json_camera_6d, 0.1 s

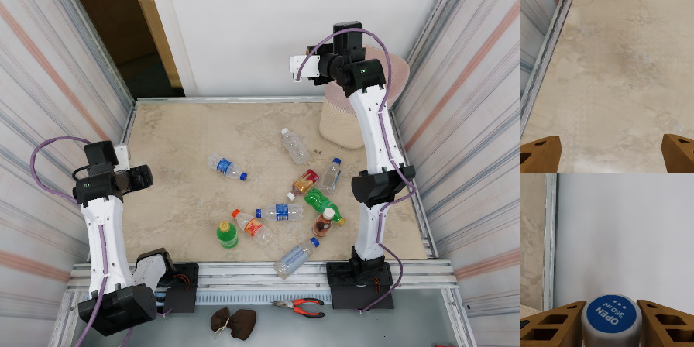R 142 -324 816, -37 -44 82, -7 -86 -50, 29. L -373 16 828, -17 -6 98, 95 -27 15, 63. Camera 962, -1 -49 -87
{"right": {"position": [0.142, -0.324, 0.816], "rotation": [-0.928, 0.243, -0.283, -0.073, -0.862, -0.502], "gripper": 0.029}, "left": {"position": [-0.373, 0.016, 0.828], "rotation": [-0.256, -0.962, -0.097, 0.952, -0.268, 0.145], "gripper": 0.063}}

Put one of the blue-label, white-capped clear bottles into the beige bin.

{"right": {"position": [0.168, -0.334, 0.846], "rotation": [-0.940, 0.073, -0.333, 0.081, -0.901, -0.425], "gripper": 0.024}, "left": {"position": [-0.373, 0.017, 0.828], "rotation": [-0.255, -0.962, -0.096, 0.953, -0.267, 0.145], "gripper": 0.064}}
